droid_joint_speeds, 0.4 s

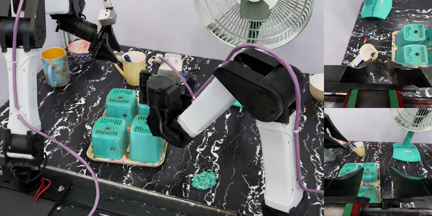R joints 66 106 47 57 57 5, 306 40 158, 99 17 -2, 17 -98 -5, 86. L joints 10 115 94 -51 60 83, 453 256 155, 31 -83 -47, -95 -22 -23, 51. Camera -475 -183 714, 76 23 -61, 30 -95 0

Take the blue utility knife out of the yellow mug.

[0.00, 0.00, 0.00, 0.00, 0.00, 0.00, 0.00, 0.03, 0.17, 0.10, -0.04, 0.14, 0.39, 0.42]
